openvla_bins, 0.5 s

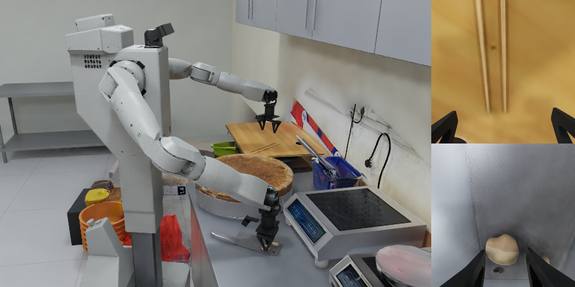R 204 405 1555, 0 94 34, 44 -31 84, 40. L 320 -83 2369, -1 95 31, -68 -23 69, 89. Camera 935, 0 -94 -34

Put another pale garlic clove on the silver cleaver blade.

123 85 130 128 128 128 115 128 128 128 128 128 128 255
